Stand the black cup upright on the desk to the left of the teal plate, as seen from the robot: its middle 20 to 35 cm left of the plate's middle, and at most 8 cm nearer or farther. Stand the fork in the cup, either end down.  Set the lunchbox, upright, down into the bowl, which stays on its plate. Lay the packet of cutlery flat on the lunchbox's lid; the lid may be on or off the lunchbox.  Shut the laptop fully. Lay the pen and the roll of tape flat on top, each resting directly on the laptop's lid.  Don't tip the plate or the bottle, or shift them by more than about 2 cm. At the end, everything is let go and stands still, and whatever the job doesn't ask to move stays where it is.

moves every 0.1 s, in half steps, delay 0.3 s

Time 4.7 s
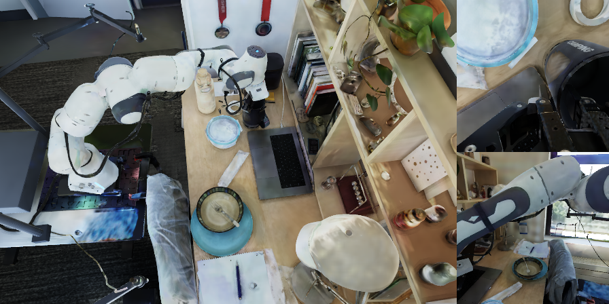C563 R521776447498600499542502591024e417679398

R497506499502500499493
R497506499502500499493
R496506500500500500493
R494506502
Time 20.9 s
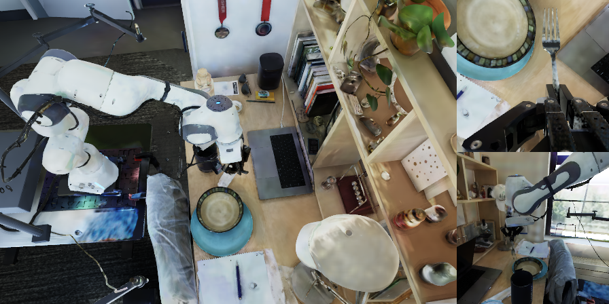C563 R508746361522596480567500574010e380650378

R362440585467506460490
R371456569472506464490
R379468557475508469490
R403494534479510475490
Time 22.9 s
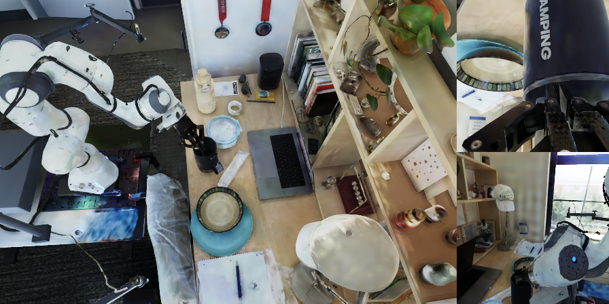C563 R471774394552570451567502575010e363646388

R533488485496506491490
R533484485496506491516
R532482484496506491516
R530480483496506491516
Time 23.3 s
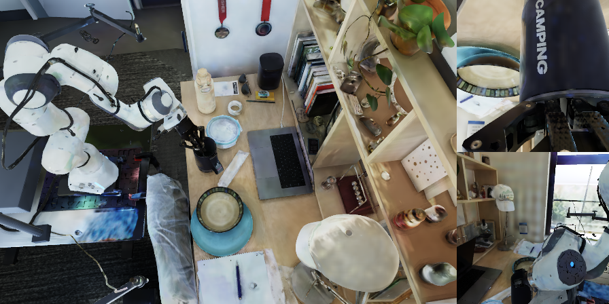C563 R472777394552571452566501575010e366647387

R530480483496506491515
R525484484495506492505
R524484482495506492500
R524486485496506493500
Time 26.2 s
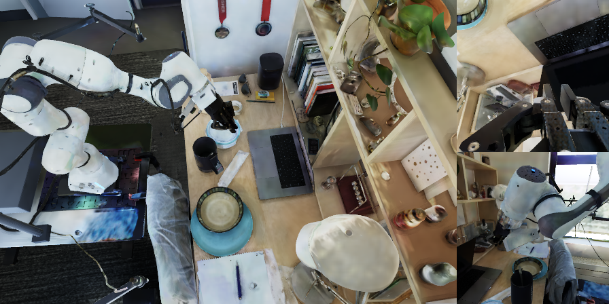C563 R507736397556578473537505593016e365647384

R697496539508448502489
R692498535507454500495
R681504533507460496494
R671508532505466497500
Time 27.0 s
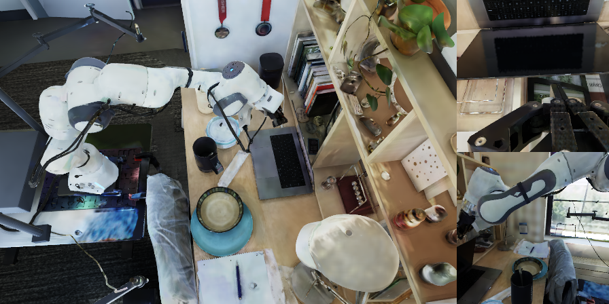C563 R555735405557582502494501600000e404664380

R608564530502492499500
R592584528502494499500
R570584524499494498500
R554578517498494497500
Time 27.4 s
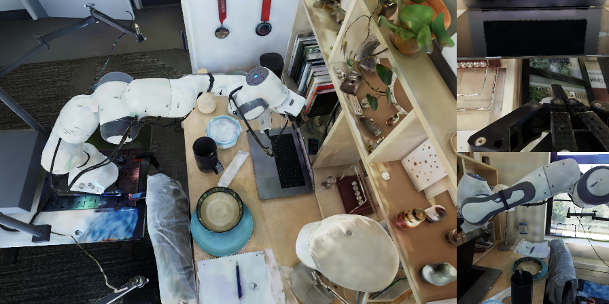C563 R571740407556583506489500599000e419678379

R538544514495494496500
R526514511497494495500
R521492510496494493500
R515486509494494494500
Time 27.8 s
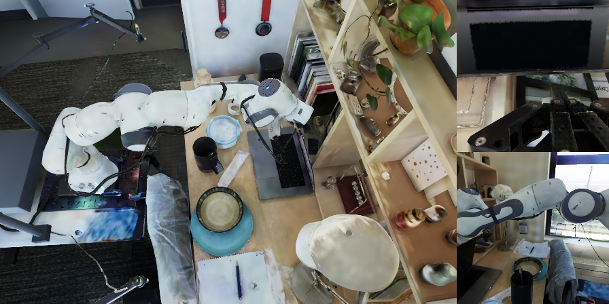C563 R579755409555583508489498599000e427692381

R511488510494494494500
R509492511495494496500
R507496510496496498500
R505500508
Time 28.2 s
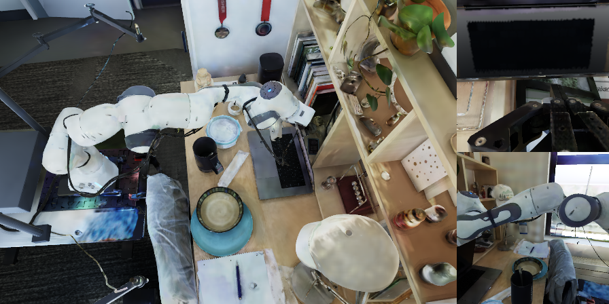C563 R581756409555583508488498599000e429696382

R502502503
hold
hold
hold
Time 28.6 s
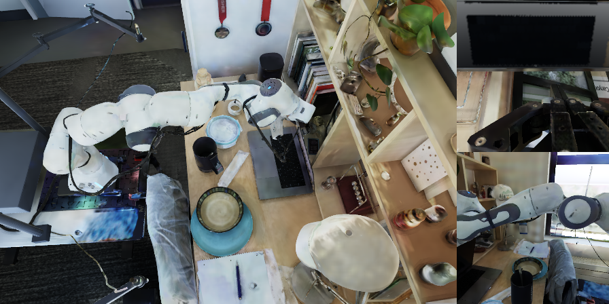C563 R582755410556582507486500599000e429696383

hold
hold
hold
R494500499
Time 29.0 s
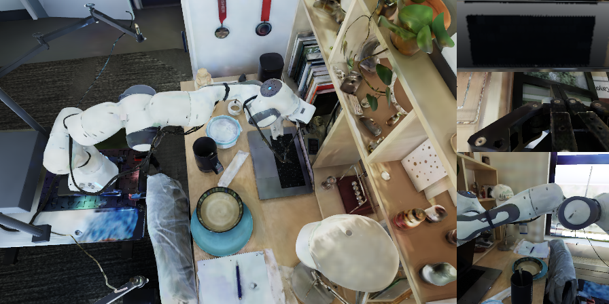C563 R582755410556582508486500599000e429697384

R489502498
R483504496
R479506497
R473506496
R467504493
R463500491
R460500490
R455500489
R451500491
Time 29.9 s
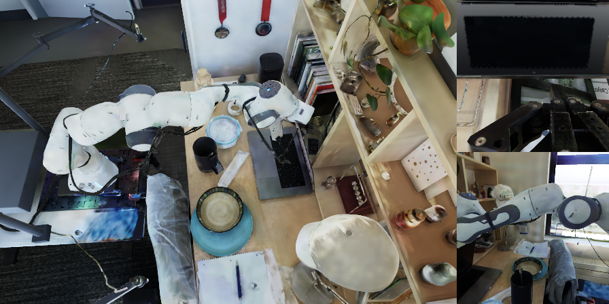C563 R582757411557582508486500599000e429696383

R443504489500502504500
R437506488500502507500
R419514486499504510500
R402522485499504513500
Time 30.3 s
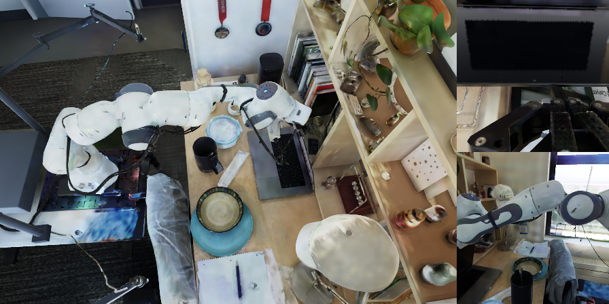C563 R579757410557582508485500599000e427692382

R377540482498504518500
R360556479498504523500
R350574478497504525500
R347584477497504525500
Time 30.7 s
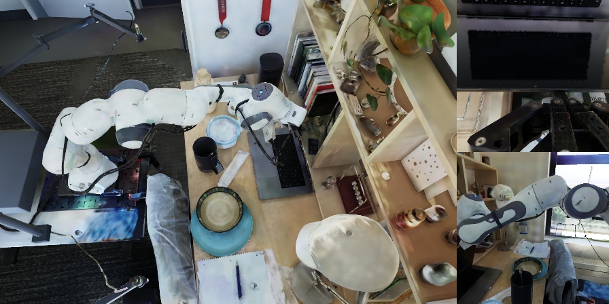C563 R574759409555583508484501599000e424687381

R352594481499504524500
R358600483499506524500
R370606484499506524500
R381610486498504523500
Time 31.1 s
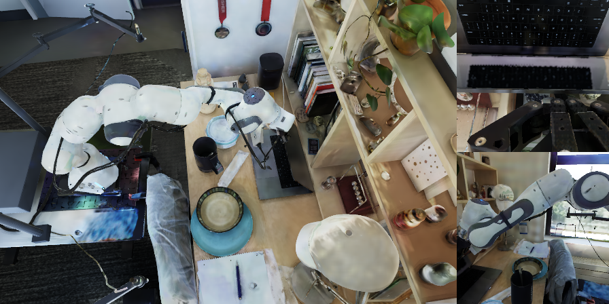C563 R559769407546588507484501599000e420679379

R398612490498504523500
R411614491497504521500
R433610496498504518500
R450604499498504516500
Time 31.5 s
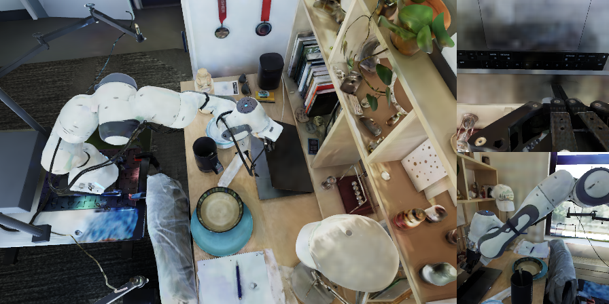C563 R545785404535593505484500599000e418677378

R463588502499504513500
R474574505498504511500
R485554507498504508500
R494542506499504506500
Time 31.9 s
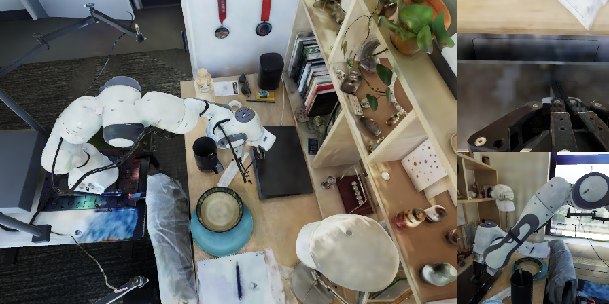C563 R536801403526596504485500599000e420680378

R497530507
R497524507
R497520507498504504500
R498516508
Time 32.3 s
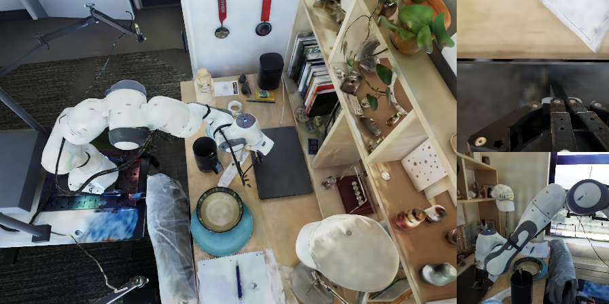C563 R534809403522597504485499599000e423684378

R497514507
R494514506
R492514505
R492514505498504504500
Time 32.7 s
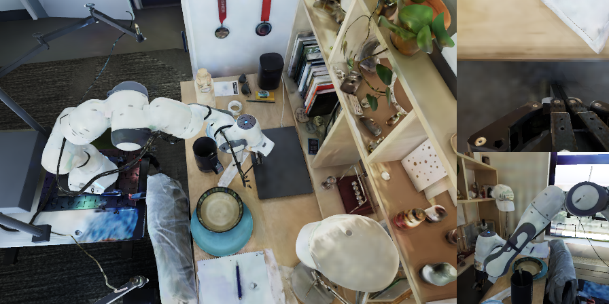C563 R535811403522597504485499599000e424686378

R492514505498504504500
R490514507
R490514507
R491514504
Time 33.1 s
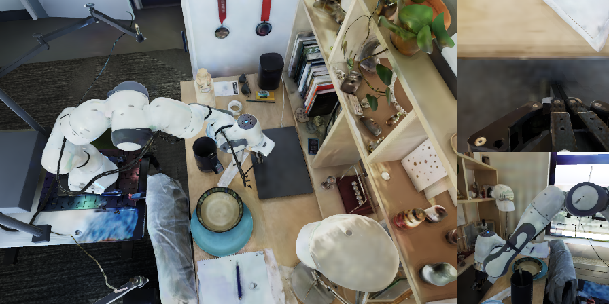C563 R535811403522597504486499599000e424686378

R491514504
R491514504
R491514504
R491514504
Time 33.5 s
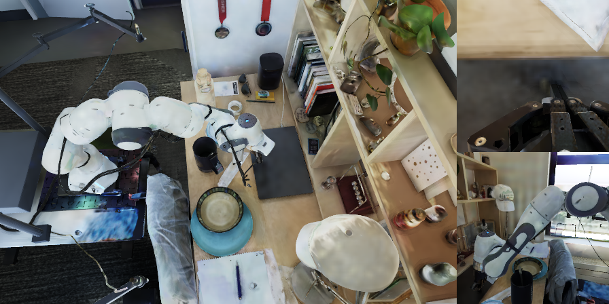C563 R535811403521598504487499599000e424686379

R491514504
R488494503499496506500
R488472503503494508500
R471456507513484520500
R459440507525474531500
R449428507542462539514
R444424503553454545513
R443430508563450542525
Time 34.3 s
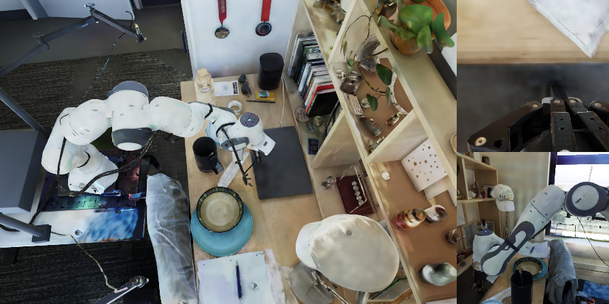C563 R532810404514599506484497599000e424686377

R450442518569450541515
R456454531574454538528
R461460539578458535519
R467464545579464530517
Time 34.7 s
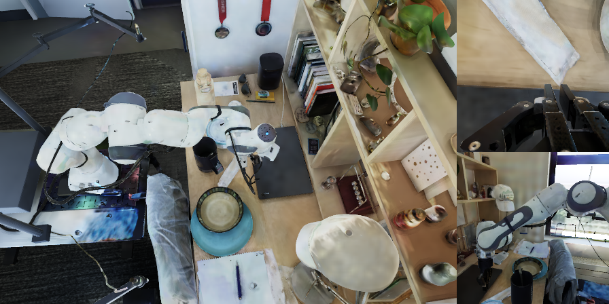C563 R520801404485595527470469590018e424688367

R470466546577468527511
R478468540566478517500
R485470536555484512500
R499470524538492504500
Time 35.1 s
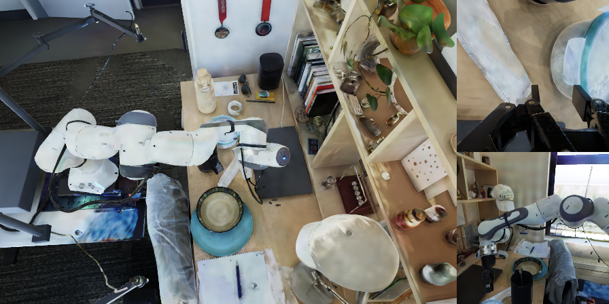C563 R509797409456574550465434566043e429702361

R510468512525496498500
R517466504516500495500
R519466500512500492500
R517466501509500492500
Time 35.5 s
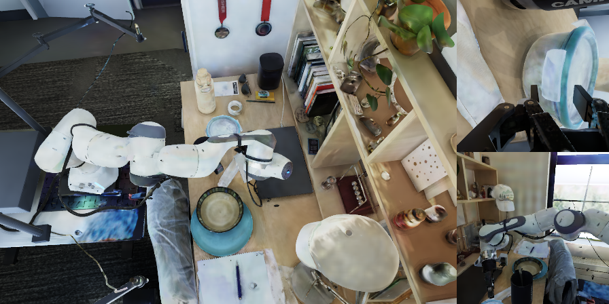C563 R504798414444556561468418547043e432716360

R514468500509500492500
R511476498507500493500
R505484497
R498490494
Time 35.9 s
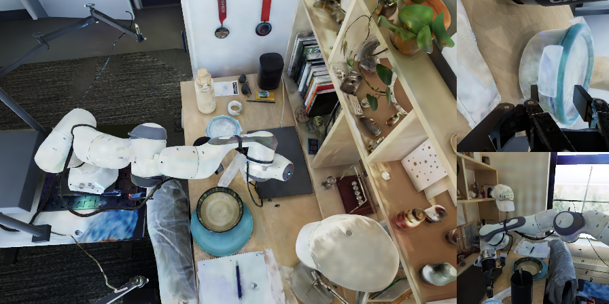C563 R506796414445555563467416544043e432718360

R497494495
R496496498
R493498500
R494500502
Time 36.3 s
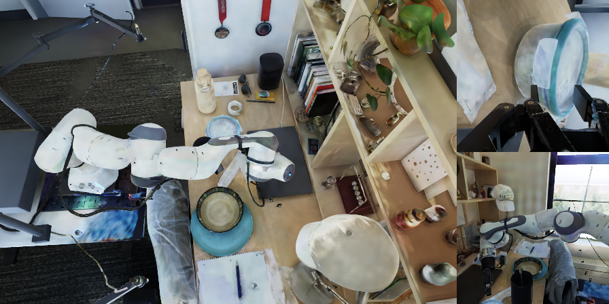C563 R507794414446554565465416541043e432718360

R494500502
R496500500
hold
hold
hold
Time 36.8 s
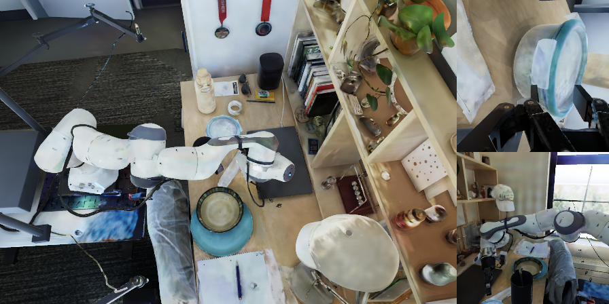C563 R507793414446554565465416541043e432717360

R501504497
R502504499
R503504501
R504504500
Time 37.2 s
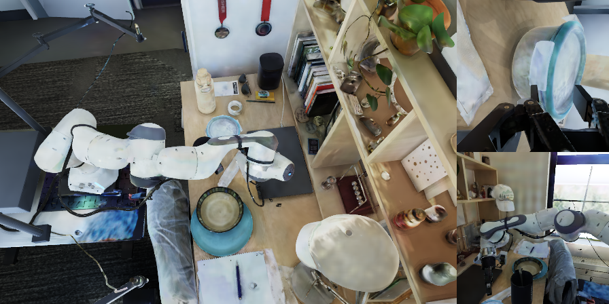C563 R506793414446554564465416541043e432717359

R506504501
R499512510
R491522520
R485524524
R482524524
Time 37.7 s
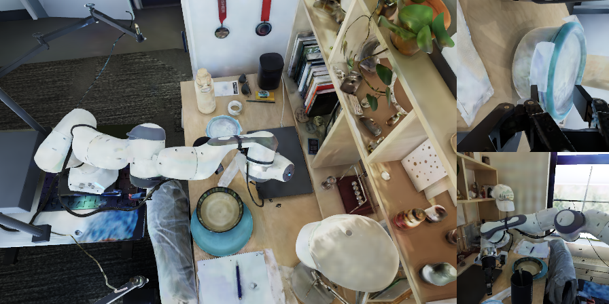C563 R506793414446554564465416541043e432716359

R483516518
R485510514
R489506509
R491504508
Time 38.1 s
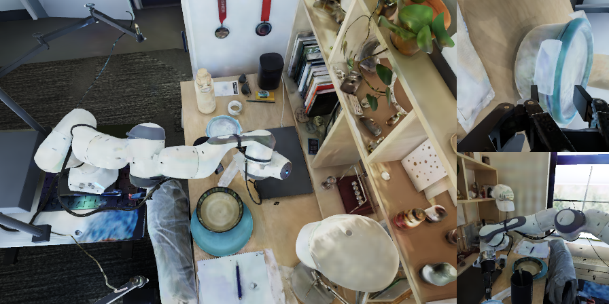C563 R505797418446554564465416542043e432716359

R494502506
R494502506
R498500504502500499492
R499498503502500499492
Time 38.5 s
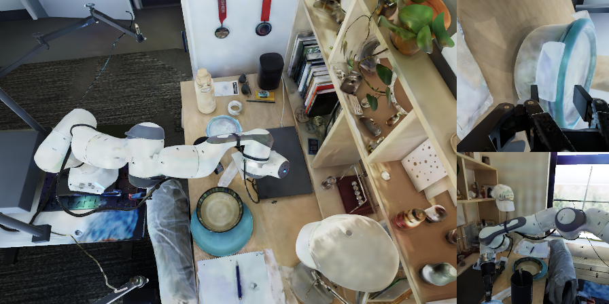C563 R503799419446555564466416542043e431715359

R501498502502500499493
hold
hold
hold
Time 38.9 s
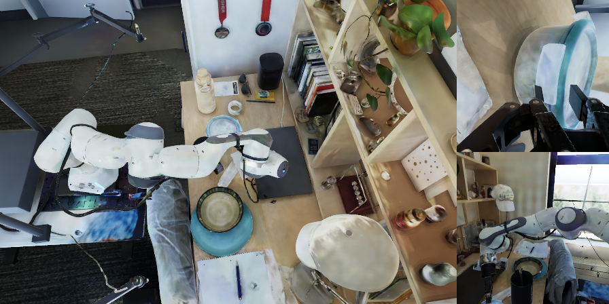C563 R502799420446554564466416542035e431714358

hold
hold
hold
hold
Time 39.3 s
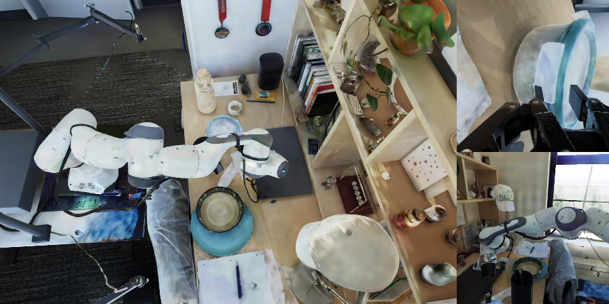C563 R502799420446554565465416542035e431714358

R500500500500500500465
R500500500500500500465
R500500500500500500468
R498498501500500500477
R495502503498498501482
R495502503498498501482
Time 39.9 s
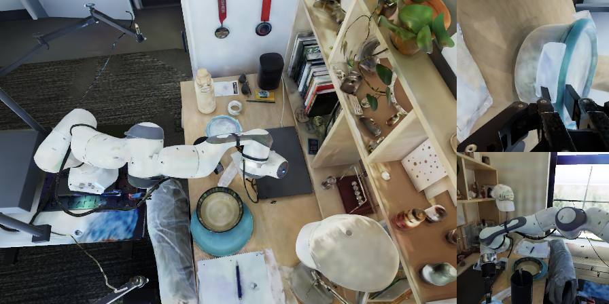C563 R503799420447554565465416542020e431714358

R495502503498498501482
R495502503
R495502503
R497502502
hold
R498494501
R500488500
R499482498492500495490
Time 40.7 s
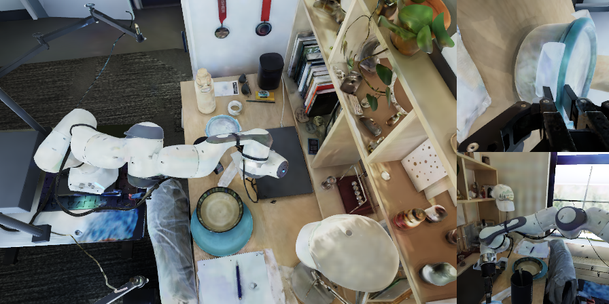C563 R503798420447554565465416542018e431713358

R501476497487500492490
R502470496486500490490
R503468493487500492490
R503460491492502495490
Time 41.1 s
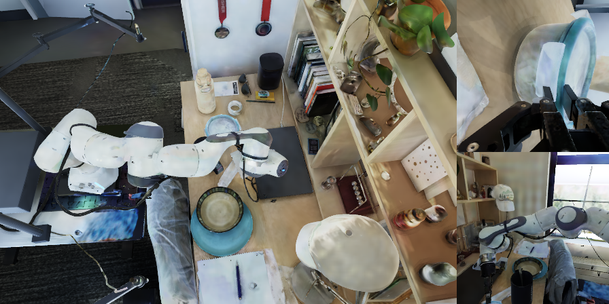C563 R502798420446555564464417542018e431712358

R506456487
R509448485501504502490
R509440485503506505490
R510446486504506507490
